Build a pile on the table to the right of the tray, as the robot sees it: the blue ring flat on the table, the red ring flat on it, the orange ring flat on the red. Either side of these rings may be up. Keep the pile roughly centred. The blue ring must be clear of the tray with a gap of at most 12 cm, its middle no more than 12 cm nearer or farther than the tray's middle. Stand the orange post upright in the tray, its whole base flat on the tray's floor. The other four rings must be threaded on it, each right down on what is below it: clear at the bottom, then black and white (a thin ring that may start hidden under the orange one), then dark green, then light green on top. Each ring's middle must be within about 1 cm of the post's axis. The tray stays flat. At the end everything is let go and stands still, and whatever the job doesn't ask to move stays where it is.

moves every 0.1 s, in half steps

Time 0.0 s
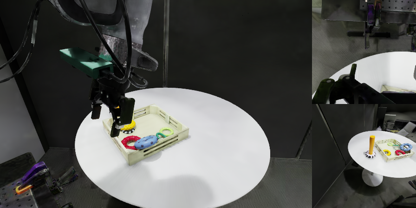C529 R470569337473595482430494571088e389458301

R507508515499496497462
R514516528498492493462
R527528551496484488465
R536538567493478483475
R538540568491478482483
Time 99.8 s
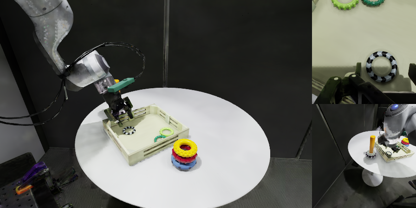C529 R471621419546584473448502414076e413484355

R499498497
R499498497
R499498497
R499498497
R499498497
R499498497
R499498497
R499498497
R499498497
R502510494
R504522493
R510534491
R511544491
R510546495
R510546497
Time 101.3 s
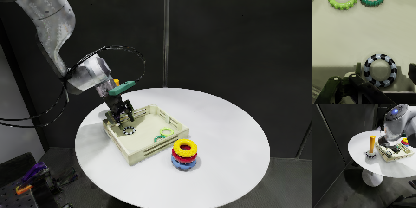C529 R472624417547584473449501414076e414485356

R508542501
R508538503
R509534505
R511534506
R511534506
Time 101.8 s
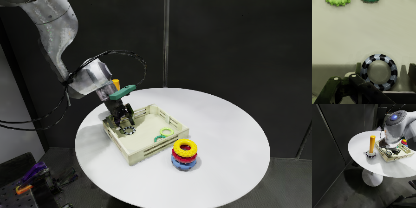C529 R472628415546584473449500414076e415487357

R510530508
R509526510
R509520511
R508518513
R508516513
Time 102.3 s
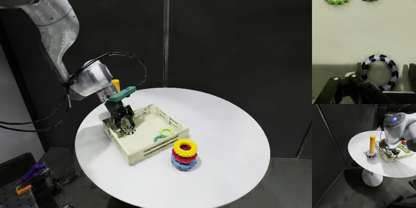C529 R473630415546584473449500414076e416488358

R508516513
R507516511
R506512506
R503508503
hold
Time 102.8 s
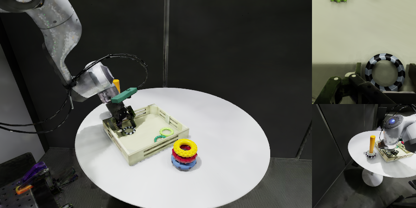C529 R474632417546584473448501414076e416490359

hold
hold
hold
R499500497499500502460
R499500497499500502460
R497500497499500502460
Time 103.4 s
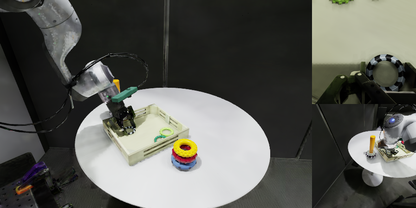C529 R474631417547584474448502414062e416489359

R495504496499500502460
R494502494499500502460
R494502494499500502460
R494502494499500502460
R494502494
R494502494
R494502494
R494502494
R492484493
R491468490
R482430483499504502490
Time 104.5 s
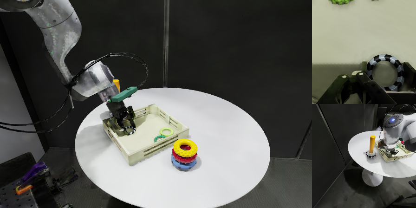C529 R474631417547584474448502414060e416488358

R476394477499506502490
R467354472497512501490
R460326463494516500490
R464360464494512500490
R456364485494510500490
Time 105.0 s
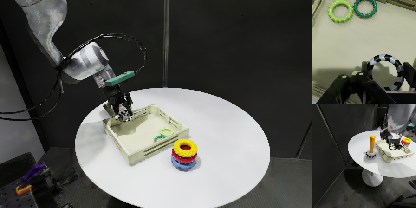C529 R471613416545585472443504418060e411479350

R450368504492510499490
R444370540491510501490
R440370570491510501490
R446390585493506502490
R453410588493504502490
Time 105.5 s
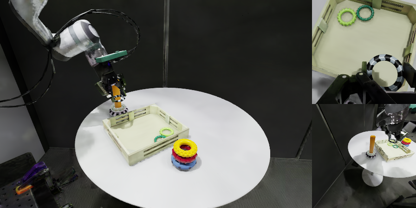C529 R464592424545584469438504422060e405474346

R461434576492504504490
R468448576492504504490
R468454580492504506490
R470462570492502506490
R467460573492502506490
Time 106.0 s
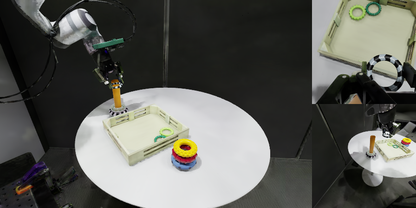C529 R459582439545583469437505422060e404478352

R465458579492504506490
R469466561492504506490
R468466563492504506490
R467466565492504506490
R467464567492506506490
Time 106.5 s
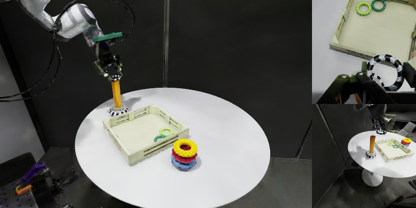C529 R456577450545583467436505423060e403485360

R465466566492508506490
R469474548494506506490
R473490537492510506490
R478500526492514504490
R483510519492514504490
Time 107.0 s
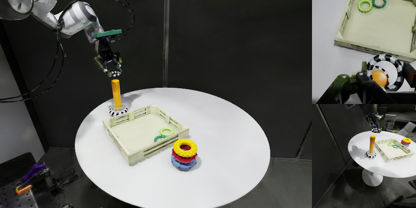C529 R454575458544582464432504426060e403493367

R484516516492512504490
R483516511495510502490
R482510509495508502490
R481504506495508502490
R480500504495508502490
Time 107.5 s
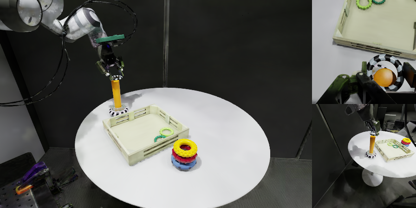C529 R455581459542582462430503429060e404500371

R480498504497506503490
R480500504497506501490
R478494501
R478490501
R478486503
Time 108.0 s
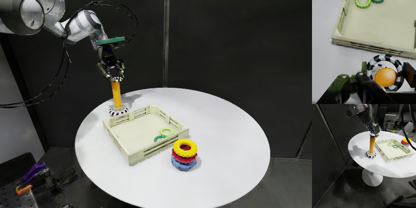C529 R456583460542582461429503430060e404502372

R478484503
R478484503
R481486500
R487490500
R494496498
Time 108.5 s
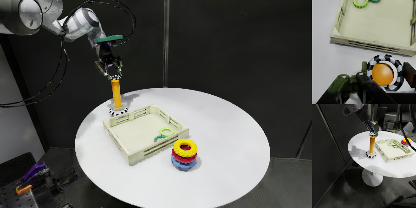C529 R453581460541582460428502430060e403502372

hold
R503504497
R503502497
hold
hold
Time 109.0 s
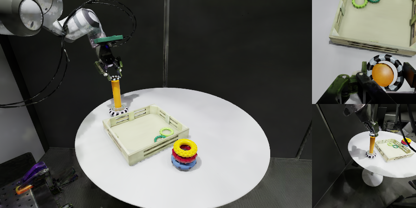C529 R453581460541582459428502431060e403503373

hold
R500510500
R500522500
R500536500
R500548500
R502566501
R503578503
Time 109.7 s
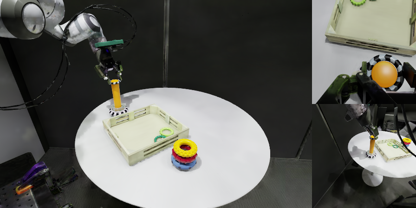C529 R452588459540581458428500431060e403505374

R503594503
R506602502
R504596499
R506590500
R504578499
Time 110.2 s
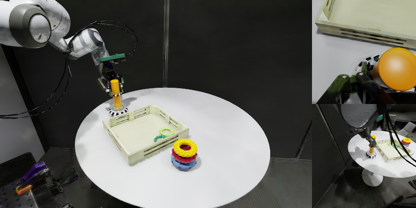C529 R453604459540581457428499431060e404511376

R506568502
R506550502
R506542502
R505536504
R505534504
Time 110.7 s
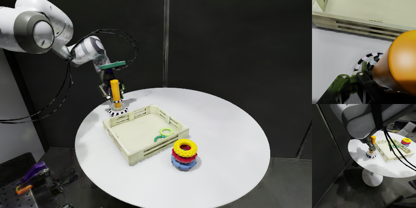C529 R453613458539581457428499431060e405515377

R505532504
R505530504
R505524504
R505522504
R505524504
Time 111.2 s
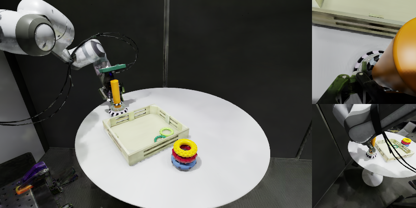C529 R453616458539581457427499431060e405516378

R507524504505498498490
R505520504
R504516506505498498490
R504510506505498498490
R506508506505498498490
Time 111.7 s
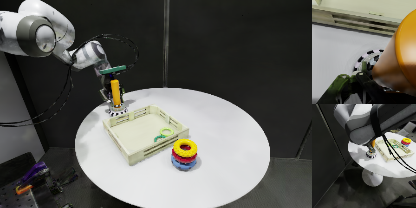C529 R453618458539581457428499431060e405517378

R506508506505498498490
R506508506505498498490
R505508504
R504506501
hold
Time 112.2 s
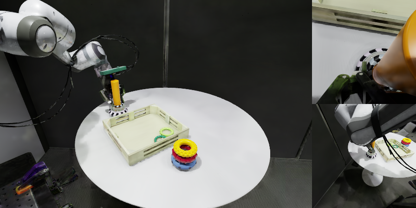C529 R453619459540582459428500431060e406517378

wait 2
R498496499
R498496499
R498496499
R498496499
R498496499
R498496499
R499496497
R499496497
R499496497
hold
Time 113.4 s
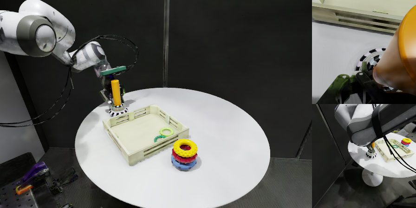C529 R453619459541582460428501430060e405517378

hold
hold
hold
hold
hold
hold
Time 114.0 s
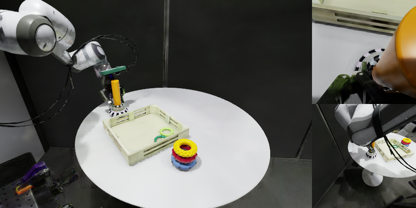C529 R453619459540582459428501430060e406517378

R500500500500500500524
R500500500500500500524
R500500500500500500524
R500500500500500500517
R500500500500500500509
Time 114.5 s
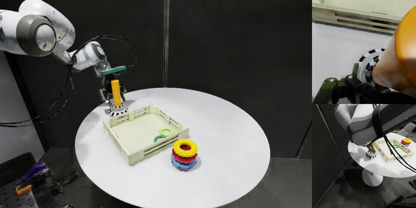C529 R453619459540582459428501430083e405516378

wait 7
R494486504
R488470511
R478440522
R469414529
R466384533
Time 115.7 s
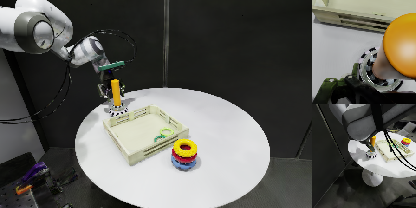C529 R452613461541583461428502430083e405515377

R465366535
R466356531
R469352528
R487360508496502505500
R504370489496504507500
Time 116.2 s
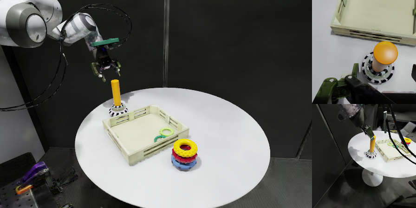C529 R448583466543581461428505431083e401510376

R527410465496506507500
R543442447496508507500
R555476432496508507500
R561496421493508508500
R546504433496504507500
